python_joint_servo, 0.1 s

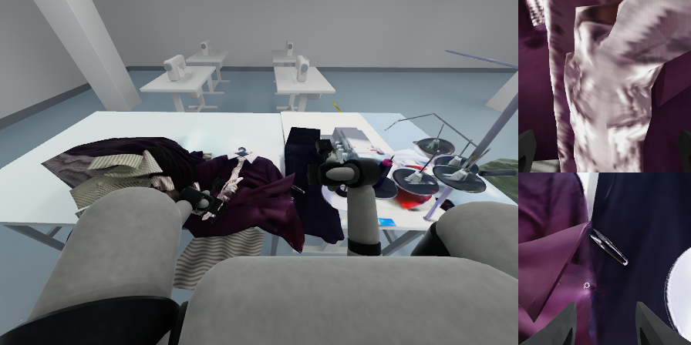R joints 15 5 -7 -149 18 89 19, 489 -143 276, 70 6 -71, 7 -100 -1, 37. L joints 4 39 -11 -107 9 52 -22, 503 251 58, 44 -19 -88, -49 -87 -5, 89. Torso joints 652. Base. Camera 64 57 706, 71 0 -70, 0 -100 0
right.servo_j([0.257, 0.084, -0.114, -2.603, 0.320, 1.559, 0.336])
right.gripper.move(0.037)
left.servo_j([0.075, 0.687, -0.195, -1.874, 0.163, 0.906, -0.385])
left.gripper.move(0.089)
torso.move(0.652)
base.move(0.000, 0.000, 0.000)

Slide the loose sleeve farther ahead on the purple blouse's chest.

right.gripper.move(0.036)
left.servo_j([0.074, 0.686, -0.196, -1.871, 0.161, 0.906, -0.385])
left.gripper.move(0.050)
